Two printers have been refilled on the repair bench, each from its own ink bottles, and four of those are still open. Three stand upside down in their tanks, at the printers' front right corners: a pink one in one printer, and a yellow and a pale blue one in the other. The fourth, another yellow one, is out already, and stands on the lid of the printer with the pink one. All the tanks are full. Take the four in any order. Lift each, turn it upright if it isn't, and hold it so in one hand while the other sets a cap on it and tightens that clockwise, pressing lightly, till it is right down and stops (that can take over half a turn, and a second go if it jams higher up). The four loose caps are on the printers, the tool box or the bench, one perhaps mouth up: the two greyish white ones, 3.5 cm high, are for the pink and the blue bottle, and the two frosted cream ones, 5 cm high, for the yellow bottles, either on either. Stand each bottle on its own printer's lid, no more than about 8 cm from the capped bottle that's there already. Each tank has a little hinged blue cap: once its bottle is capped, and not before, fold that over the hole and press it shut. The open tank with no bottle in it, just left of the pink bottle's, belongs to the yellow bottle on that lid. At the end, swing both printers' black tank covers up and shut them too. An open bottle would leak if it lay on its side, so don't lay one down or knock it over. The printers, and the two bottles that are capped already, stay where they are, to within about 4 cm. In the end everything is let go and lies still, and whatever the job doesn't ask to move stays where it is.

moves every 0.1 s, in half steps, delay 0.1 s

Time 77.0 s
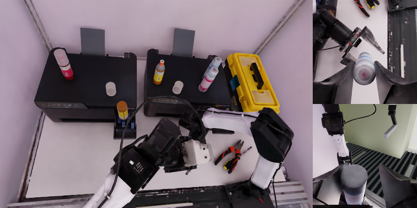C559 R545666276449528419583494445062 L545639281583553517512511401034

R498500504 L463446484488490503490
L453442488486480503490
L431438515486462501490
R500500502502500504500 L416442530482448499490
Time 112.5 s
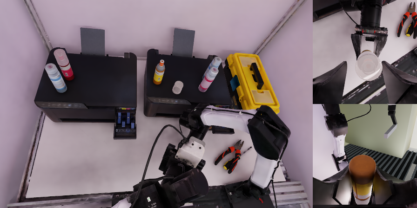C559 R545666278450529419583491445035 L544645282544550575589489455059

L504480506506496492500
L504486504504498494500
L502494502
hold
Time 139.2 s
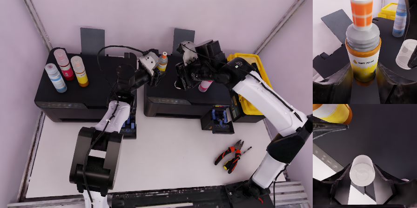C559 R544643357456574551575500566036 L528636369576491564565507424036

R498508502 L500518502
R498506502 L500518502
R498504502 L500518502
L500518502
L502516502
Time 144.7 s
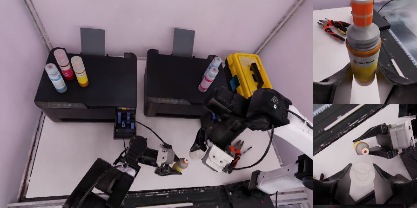C559 R551634280458578454415483550036 L550668278598501480480498402036

R498498504
R498498504
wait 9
R492496496502498502490
R485494489502494504490
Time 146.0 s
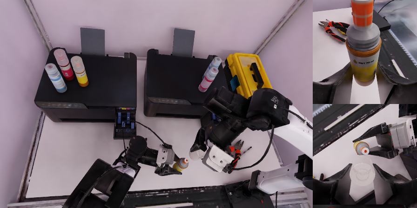C559 R551634280458578454415483550036 L550667278598500480480499402036

R477498481502490502490
R473504477500488500490
R475520481498490494490
R479538489495494488490
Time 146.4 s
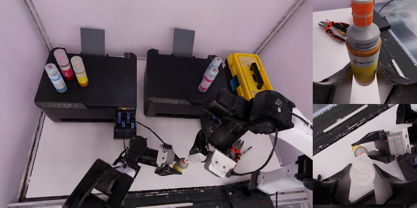C559 R549632277458577453413480545036 L550667278598500480480499402036

R482550497493496484490
R486554501493498482490
R490554501493500482490
R492556502491500482490
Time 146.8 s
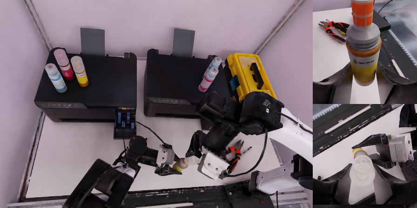C559 R547635276462578451412485544036 L550667278598500480480499402036

R494556500491500480490
R494560500491500480490
R494558500491500480490
R496554500493500482490
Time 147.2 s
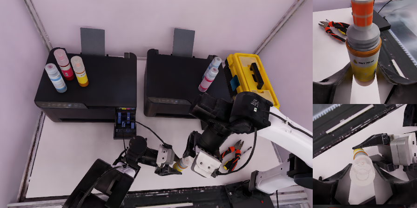C559 R546639277465579449411490544036 L550667278598500480480499402036

R498544500493500486490
R500538498495500488490
R500534498495500488490
R500532498495500490490
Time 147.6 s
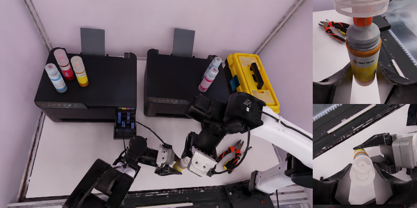C559 R546641277467579448411492544036 L550667278598500480480499402036

R498532498497500490490
R500532498497500490490
R498528498497500490490
R498520500498500494490
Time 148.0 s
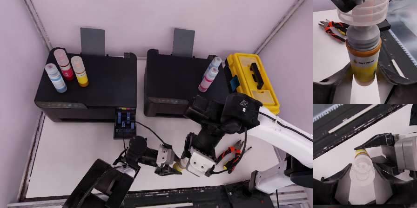C559 R546643277469579447410495544036 L550667278598500480480499402036

R500508500
hold
hold
hold
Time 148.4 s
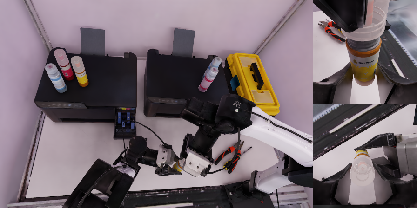C559 R545645277471579446410497544036 L550667277598500480480499402036

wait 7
R500504500
R500510500
R500518500500500498490
R500522500
R498518502502508500490
R498520500500514500490
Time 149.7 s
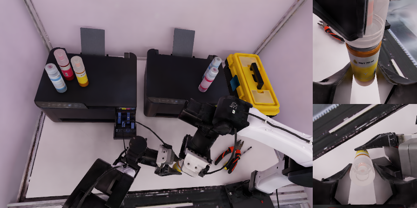C559 R545648277472580446411498545036 L550668277598501480480498402036

R498516502500530498490 L502494504
R496514504498544498490 L502492504
R492514508498564498490 L502490506
R490514509498578496490 L502490506
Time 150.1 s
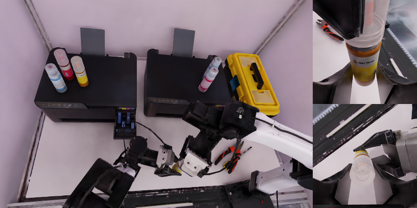C559 R545648276463578451417496556036 L550669277598501479479498402036

R481514519498602496490 L500492508
R471516529496622496490 L500492508
R477518529494630496490 L502492508
R483518529492630496490 L502492506
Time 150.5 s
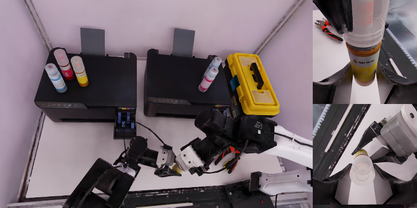C559 R545648276445578470449496586036 L550669276598501478478498402036

R489520529492626496490 L502492506
R494520530492626496490 L502494508
R500518530494624498490 L502494506
R507514528496624498490 L502494506
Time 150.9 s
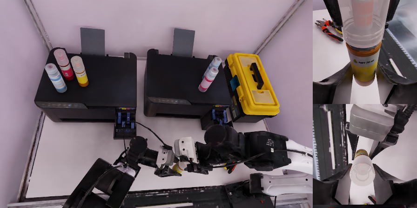C559 R545648278438578502502499600036 L550668276598501478478498402036

R513512529498622498490 L502496504
R519510527498622498490 L502498504
R523512525498620496490
R527510521498620496490
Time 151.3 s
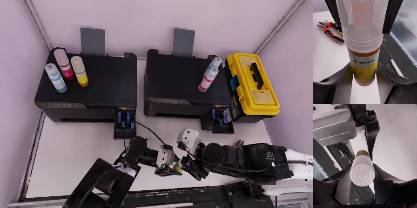C559 R545649279447578532553501585036 L550667277598500479479500402036

R529508519500616494490
R531506518500612494490
R529506515502600494490
R525506513502590496490
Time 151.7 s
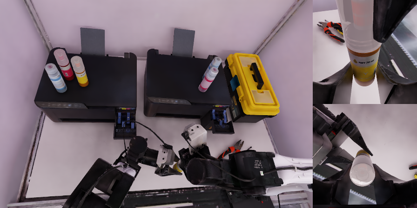C559 R546649280470580553588502548036 L550667277598500479479499402036

R522506509502574496490
R514504509502562496490
R506506506502544496490
R498510504504530496490
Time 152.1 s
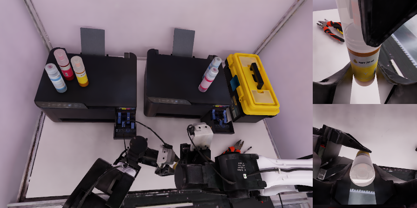C559 R546649280489580558599503515036 L550668277598500479479498402036

R498510504504518496520
R496508504504510496520
R496508504504506496519
R496504506504502496500 L498500496
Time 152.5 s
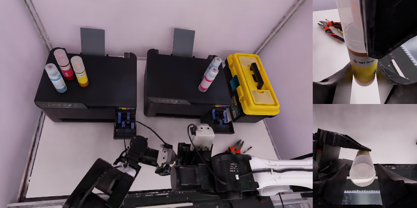C559 R546650280494580559600503506054 L550667278598500480480499402036

R498500506504502496500 L496502492
R498500506504500494500 L496504492
R498500506504500496500 L496504492
R496498506504494498500 L496506494
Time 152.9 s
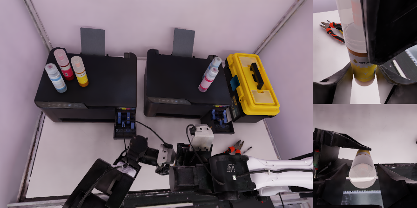C559 R546651280496580559600502505055 L551667278598500480480500402036

R498494506504490500500 L496506494
R498492506504478500500 L496506494
R496490506504466500500 L498506494
R496488506504448500500 L498506494
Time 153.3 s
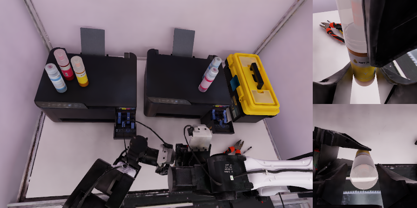C559 R546651280496580559600499508055 L551667278598500480480500402036

R496482504504436504500 L498506494
R482480501504412506500 L498506494
R468480498504394506500 L498506494
R462482496504380506500 L498504496
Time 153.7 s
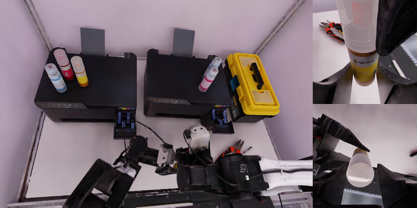C559 R547650279480580556593498537055 L550667278598500480480500402036

R460482496504376506500
R466484492504374506500
R473482489504374508500
R479480485503376510500
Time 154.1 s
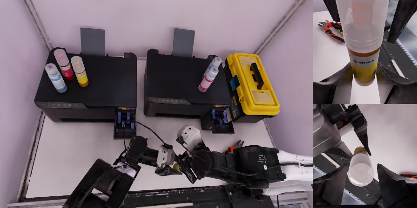C559 R546650279457582537563498578055 L550667277598500480480499402036

R483480481503376512500
R485478479503380514500
R487480477503384514500
R489484479503394514500
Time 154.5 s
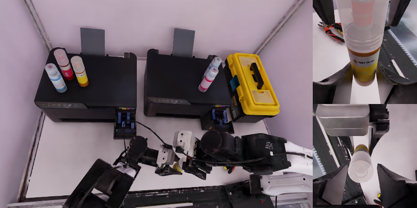C559 R547649279445583510517499598055 L550667277598500480480499402036

R489484479501404514500
R487482485501420514500
R483482489499432514500
R482486493499450514500
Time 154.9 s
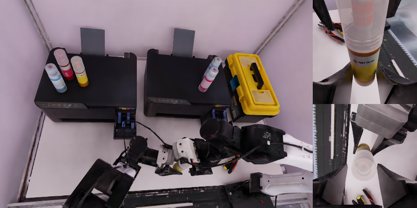C559 R547649278445583488479500598055 L550667277598500480480499402036

R482488497499464514500
R482488497499476514500
R482484497499484514500
R482484499497488512500
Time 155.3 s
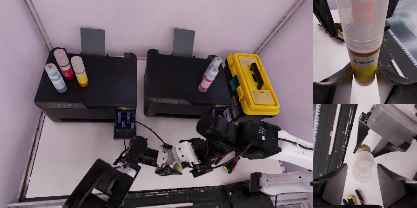C559 R547649277447583481465500594055 L550667277598500480480499402036

R484482499497490512500
R484482499497490512500
R484484499497492514500
R486484499497494512500
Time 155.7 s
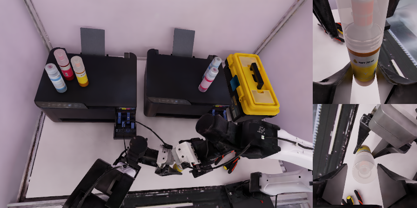C559 R546649277447582479463500593055 L550667277598500480480499402036

R486488499499496510500
R488490501502498508500
R490490501502498508500
R494492502
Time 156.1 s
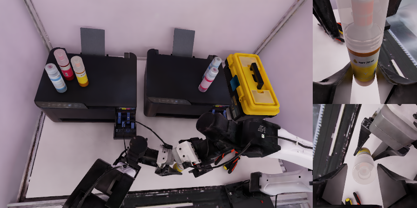C559 R545648277445581477461500592055 L550667277598500480480499402036

R496494502
R500496502
hold
hold
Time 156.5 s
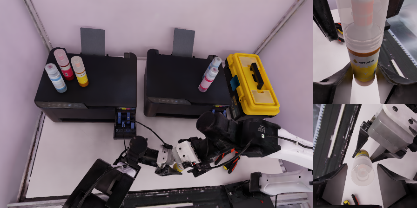C559 R544647277444579477460499592055 L550667277598500480480499402036

R504498500
hold
hold
hold
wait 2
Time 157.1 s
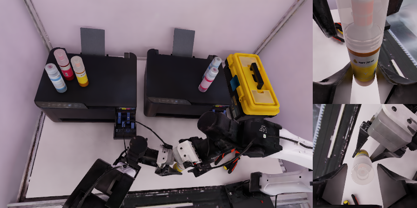C559 R544647277443579477461499592055 L550667277598500480480499402036

R502504500
R504510502500502496500
R506514502498502494500
R506512502498502494495
R504512502498502494495
R504512500498502496490
R504512500498502496493
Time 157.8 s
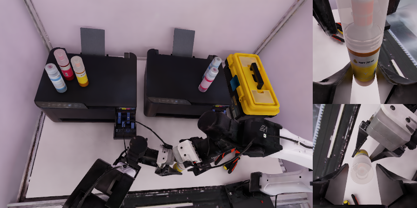C559 R544647278443579477461498592050 L550667277598500480480499402036

R504512500498502494495
R504512500
R504512500
R504512500
R504510500500500496460
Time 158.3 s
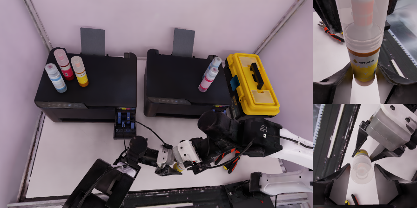C559 R544647278443579477461498592044 L550667277598500480480499402036

R504510500500500496460
R504510500500500496464
R504510500500500496464
R504510500500500496464
R500516502500502498490
R496524504500506500490
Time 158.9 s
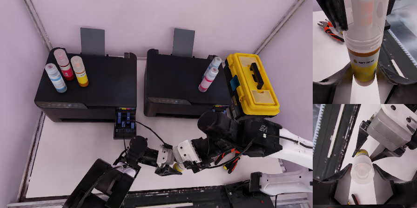C559 R544647278443579477461499592037 L550668277598500480480499402036

R496526504500516500490
R496524506500526502490 L502494502
R496520510500546500490 L504490504504500496490
R497518516500564498490 L504488506506500494490
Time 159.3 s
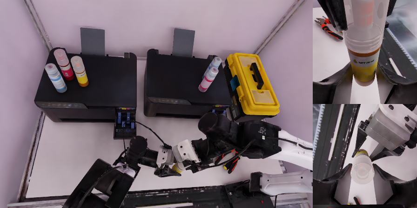C559 R544648277441577478466500594037 L550669276598501479479495402036

R500500500500500500490 L504486508508498494490
R500500500500500500490 L505484510508496494490
R500502498500490500490 L505486512506494496490
R498504496 L504488508506498496490
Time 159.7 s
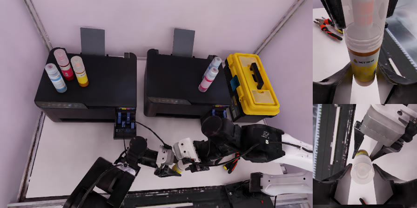C559 R544648277438577484475501597037 L550669276598501478479496402036

R498504496 L502488508506498496490
R500494496 L502488508506498496490
R500482498 L504490506506498498490
R502474498 L502492506
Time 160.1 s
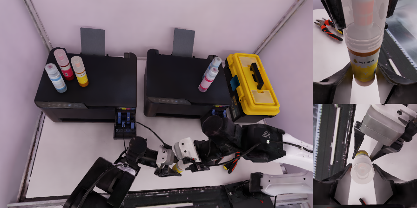C559 R544648277438577484475500597037 L550668276598500479479497402036

R502468498 L502498504
R502472496
R502476496 L500506498
R500490492 L498510494
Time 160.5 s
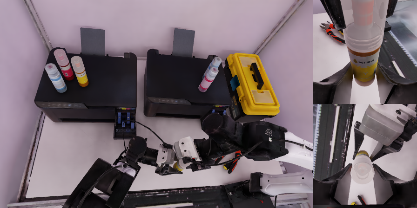C559 R544646278439578484474499596037 L550666278598499480480500402036

R500498492 L498512494
R498498494496522502490 L498512494
R498498496494544502490 L498512494
R498496498494568504490 L498510494
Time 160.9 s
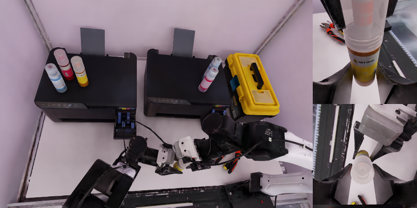C559 R544646278440578486476499597037 L550667278598500480480500402036

R500492500494582504490 L498506498
R500490504494590506490 L498504500
R500500500500500500490 L500504506
R500500500500500500490 L501504512496492500490
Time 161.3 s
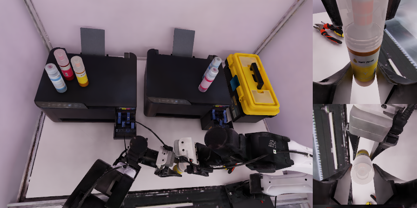C559 R544646276438579501500498600037 L550667275597500475475501403036

R500500496500488500490 L501504512494490502490
R499498490 L500504504
R499500490
R499500490
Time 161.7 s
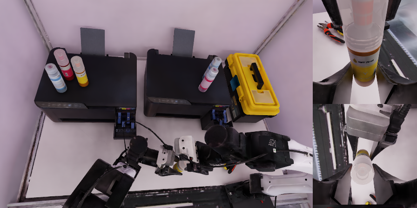C559 R544647277438579501499498600037 L550667277598500478478501402036

R501492490
R503486488
R501482490
R499480490
R499480490 L498504500
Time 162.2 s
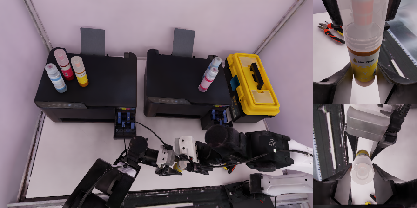C559 R544646277438579501499498600037 L550667277598500478478501402036

R499482490 L498506500
R499484490 L498508500
R499484490 L498508500
R499484490 L498508500
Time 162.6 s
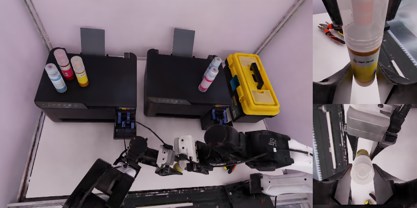C559 R544646278439579501498498600037 L550667277598499479479501402036

R499484490 L498508498
R498484492 L498508498
R498486492 L498508498
R498486492498498506490 L498508498
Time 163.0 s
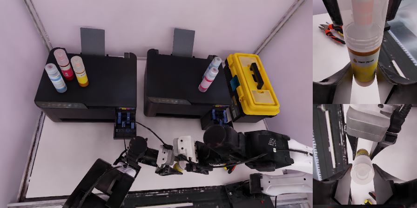C559 R544646278440580502498497600037 L550666277598499479479502402036

R498486492496498506490 L498508498
R498486492496498506490 L498508498
R498486492498498506490 L498508498496500502526
R498488492498498506490 L498508498496500502526
R498488492498498506490 L498508498496500502525
R494486502500500508490 L499504486500508500500
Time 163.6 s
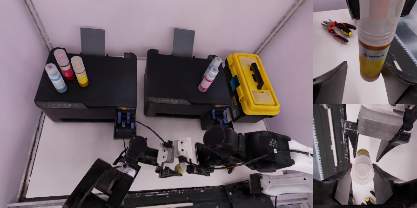C559 R545646276442581500498498600037 L550667279599500483483498401060

R492486506500502508490 L499500484504510498500
R490488505500502508490 L499500486506510498500
R490490505500502508490 L499500486506510498500
R494480506500502504490 L501498488506508498500
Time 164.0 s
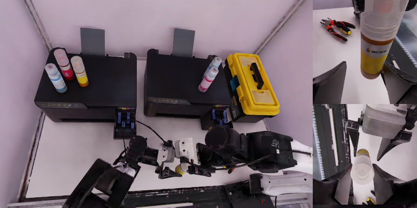C559 R546645275441581499497499600037 L550668279598500483483496402062

R498470504 L501498490506506498500
R504456504500502500490 L500498494506504498500
R512450505498504496490 L500498496
R529448513495510490490
